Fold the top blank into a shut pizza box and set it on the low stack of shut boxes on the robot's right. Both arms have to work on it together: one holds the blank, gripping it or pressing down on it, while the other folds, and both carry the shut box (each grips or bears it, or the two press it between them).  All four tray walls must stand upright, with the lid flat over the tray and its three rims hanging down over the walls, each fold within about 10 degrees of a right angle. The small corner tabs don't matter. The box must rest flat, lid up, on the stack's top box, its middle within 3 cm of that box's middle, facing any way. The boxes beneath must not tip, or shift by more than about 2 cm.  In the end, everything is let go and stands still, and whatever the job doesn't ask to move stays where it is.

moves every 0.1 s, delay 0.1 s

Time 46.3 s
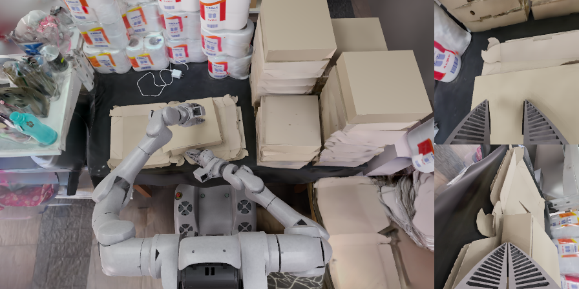C569 R459827367431552551475417550000e570764257 L480815409537581545520541411054e404735300

R483495515 L501502497
R489496511 L500502498
R492497510 L500502498
R495498508 L500502498
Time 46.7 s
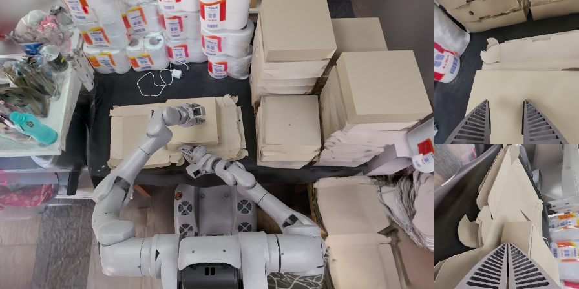C569 R453827370431551551476417550000e564765261 L480815409537581545520540411054e404735300

R497498507 L500502498
R499498505 L500502499
R500498504 L500502499
R501498504 L500501499
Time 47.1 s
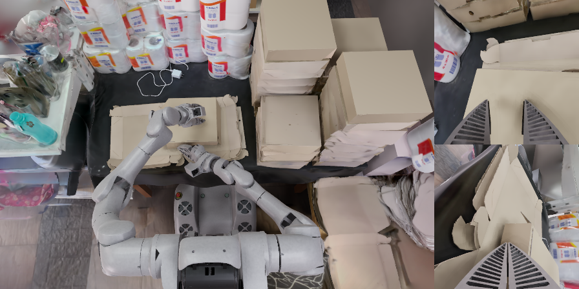C569 R452827371431551551476417550000e563765262 L480815409537582545520540411054e404736300

R501498504 L500501498
R501498504 L500501498
R501498503 L500502499
R500499502 L500502499
hold
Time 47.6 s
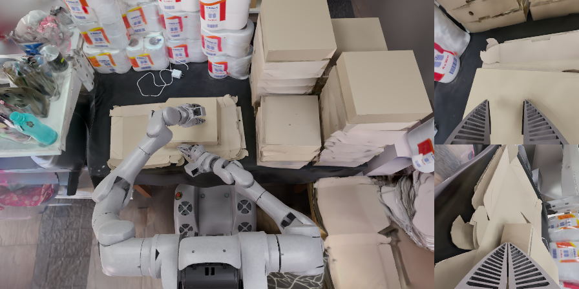C569 R452826371431551552476417550000e564764261 L480815409537582545520540411054e404735300

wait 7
R508498496 L499498499
R515497492 L499495499
R523499486 L499491499
R525500481499501500500 L499487502
R536500481498506499500 L476487501501503500500
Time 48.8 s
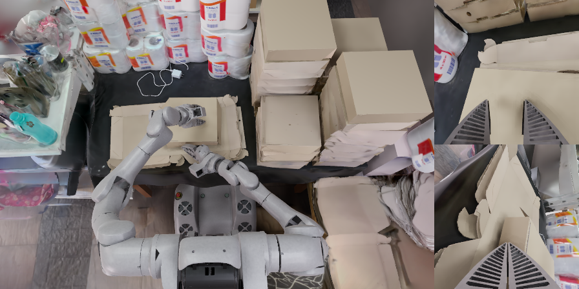C569 R460824369432550553476416549000e569764256 L481814407537582543519539410055e401734299

R546501483498511498500 L452490497501505500500
R551504485497513497500 L439494495501506500500
R551505487497513497500 L440496492501506501500
R551504490497513497500 L438497493501506501500
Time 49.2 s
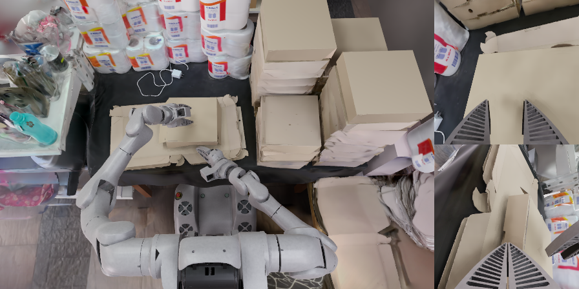C569 R480822368444553564483417553000e577761244 L461810404541582540512539409055e391729293

R551504490497513497500 L439497492500506501500
R551502492497513496500 L438496493501506501500
R550502494497513496500 L440495493501506501500
R543501509498513497500 L450504503501503501500
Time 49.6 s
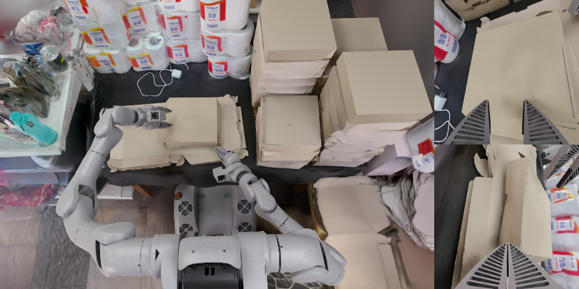C569 R502821369461556573490419557000e579760237 L438810399545582536503538408055e383723288

R536501521498513497500 L461510515
R521500537498512498500 L480517514
R509500547499511498500 L492522510
R497500552500506499500 L502524505
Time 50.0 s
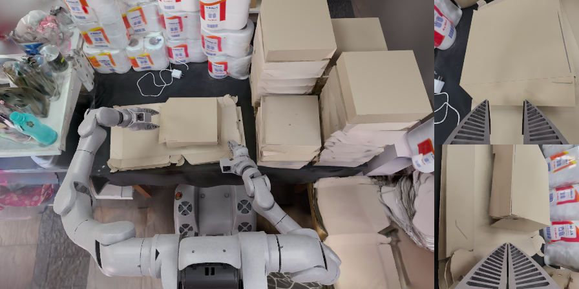C569 R512822382477559577497420560000e574762242 L427819401544582535503538408055e383722289

R493500553 L507521505
R487505550 L513514505
R480511546 L516509505
R473508527 L517504505
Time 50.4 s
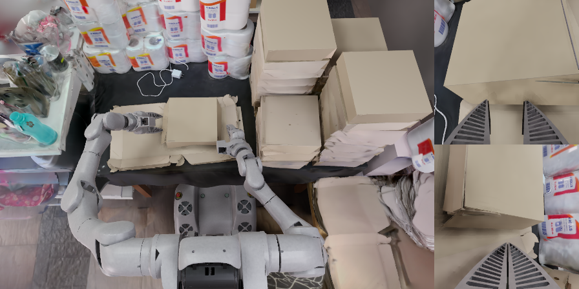C569 R509825402480559578498420560000e564765256 L431826401545582536503539408055e386725291

R469504509 L516501504
R475503500 L514498505
R484502499 L513498505
R489501499 L510497504
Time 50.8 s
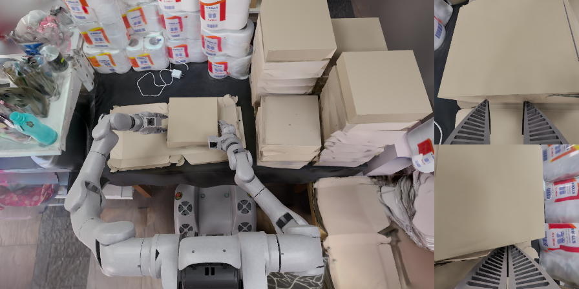C569 R501825405479559578498420560000e557765262 L437827402544582536503538408055e388726292

R489502497 L508497504
R488502496 L507496504
R488502495 L506496504
R489502495 L506496503
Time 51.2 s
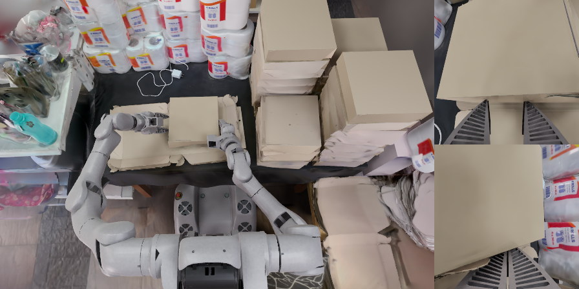C569 R501825406481559579498420560000e556765262 L437828402543583536503538408055e388727292

R489502495499498501500 L506496503
R489502495499498501500 L506496504
R489502495499497501500 L506496504
R489503494499497501500 L506496503
R489503494499498501500 L506496503
R488503494499498502500 L506495503
R488503494499498502500 L506495503
